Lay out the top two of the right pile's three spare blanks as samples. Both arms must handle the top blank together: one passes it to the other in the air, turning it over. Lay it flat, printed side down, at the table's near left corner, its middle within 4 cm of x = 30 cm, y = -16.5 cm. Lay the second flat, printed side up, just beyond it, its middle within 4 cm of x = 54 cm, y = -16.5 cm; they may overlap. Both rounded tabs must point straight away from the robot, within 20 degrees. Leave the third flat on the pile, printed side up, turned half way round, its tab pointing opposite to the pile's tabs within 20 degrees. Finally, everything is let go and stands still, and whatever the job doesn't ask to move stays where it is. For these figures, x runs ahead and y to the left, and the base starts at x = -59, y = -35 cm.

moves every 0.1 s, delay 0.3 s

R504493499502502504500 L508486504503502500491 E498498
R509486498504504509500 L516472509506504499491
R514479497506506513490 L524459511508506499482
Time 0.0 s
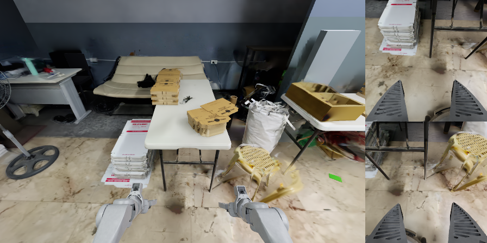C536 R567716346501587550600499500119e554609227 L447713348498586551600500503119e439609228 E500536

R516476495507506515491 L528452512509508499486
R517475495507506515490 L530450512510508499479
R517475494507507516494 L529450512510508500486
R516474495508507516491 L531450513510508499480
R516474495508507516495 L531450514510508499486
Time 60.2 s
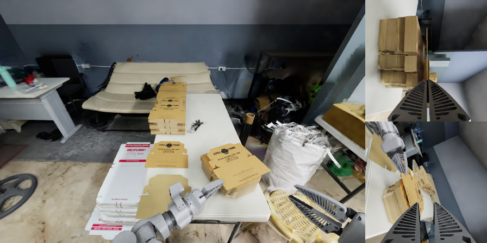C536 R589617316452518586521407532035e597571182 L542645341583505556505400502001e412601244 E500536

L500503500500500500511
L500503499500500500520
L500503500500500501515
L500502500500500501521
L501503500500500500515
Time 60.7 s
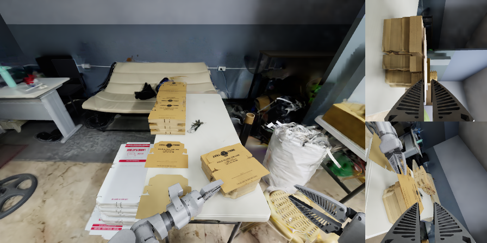C536 R589617316452518586521407532035e597571182 L541647341584505555505400502025e412601245 E500536

L501503500500500500515
L500503500500500501509
hold
hold
hold
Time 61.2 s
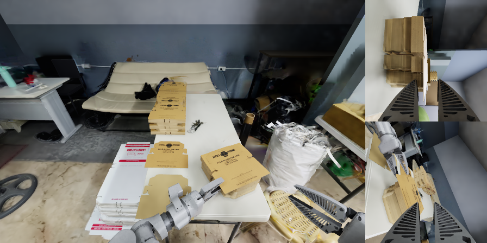C536 R589617316452518586521407532035e597571182 L541648341584505555505400502052e413601246 E500536

hold
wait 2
L490500495
L480499491
L469493485
L464488478
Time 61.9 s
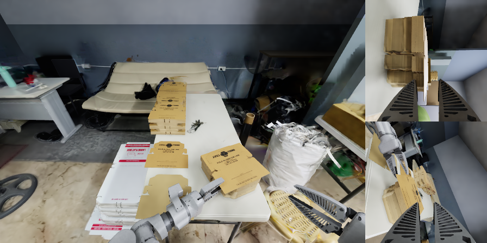C536 R589617316452518586521407532035e597571182 L540648340584506554506400502052e410599244 E500536

L461483471499501499493
L461478467499501499493
L467480469499501500493e473468474
L472484473e478471478
L487492480
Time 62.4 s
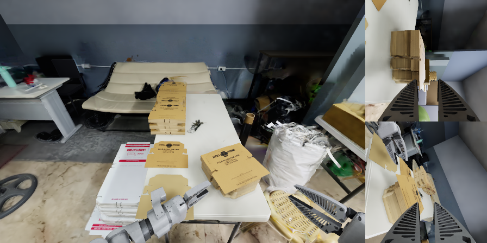C536 R589617316452518586521407532035e597571182 L523641333583505555505400502047e400591237 E500536

L497499490
L499498499
L499497500
L499497500
L499498501
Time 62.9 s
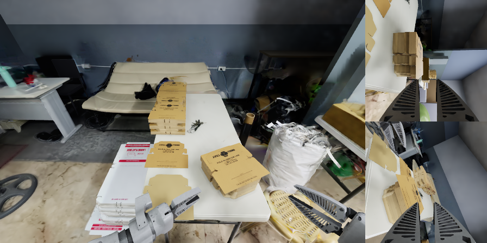C536 R589617316452518586521407532035e597571182 L515636325584506554506400502042e391581230 E500536

hold
hold
hold
hold
hold
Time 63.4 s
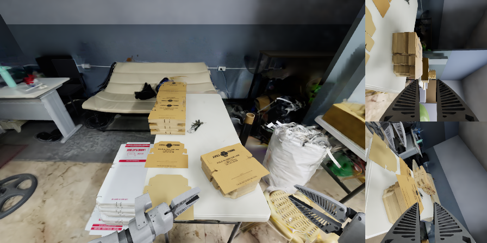C536 R589617316452518586521407532035e597571182 L514636325584506554505400502042e391581230 E500536

hold
hold
hold
hold
hold
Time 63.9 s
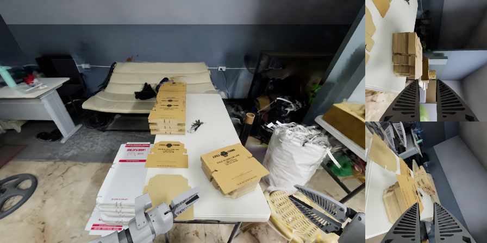C536 R589617316452518586521407532035e597571182 L514636325584506554505400502042e391581230 E500536

hold
hold
hold
hold
hold
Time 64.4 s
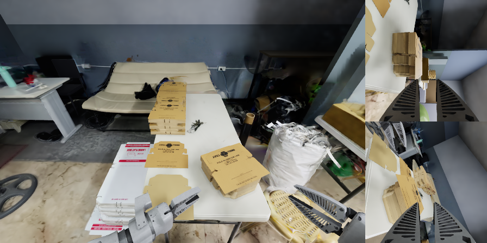C536 R589617316452518586521407532035e597571182 L514636325584506554505400502042e391581230 E500536

done
